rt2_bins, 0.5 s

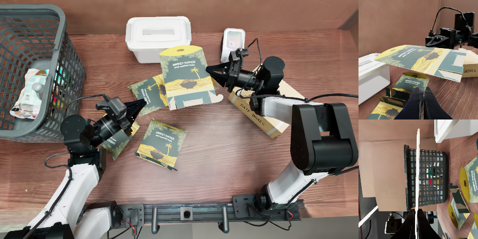R 424 -100 202, 36 93 -1, -3 0 -100, 1. L 310 116 234, 57 -82 -3, -82 -57 -3, 0. Camera 60 29 792, 33 -3 -94, -8 -100 0

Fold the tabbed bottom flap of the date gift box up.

0 134 133 132 129 127 150 255 127 114 121 124 124 116 255
